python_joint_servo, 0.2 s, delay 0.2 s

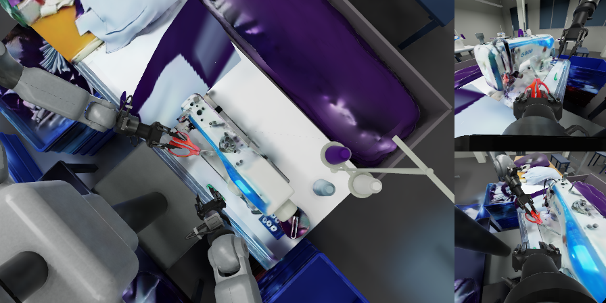R joints 17 13 -90 127 44 -26 -17, 275 -118 138, 10 52 -85, 98 -20 0, 42. L joints 16 -28 78 -104 -43 -13 -6, 324 66 66, 42 -76 -50, -88 -48 0, 31. Camera 390 -113 1280, 3 4 -100, 73 -69 0
right.servo_j([0.295, 0.221, -1.566, 2.222, 0.766, -0.462, -0.301])
right.gripper.move(0.042)
left.servo_j([0.275, -0.493, 1.359, -1.817, -0.742, -0.218, -0.106])
left.gripper.move(0.031)

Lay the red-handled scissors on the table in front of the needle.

right.servo_j([0.277, 0.389, -1.536, 2.211, 0.847, -0.524, -0.215])
right.gripper.move(0.043)
left.servo_j([0.197, -0.459, 1.367, -1.743, -0.706, -0.273, 0.165])
left.gripper.move(0.000)
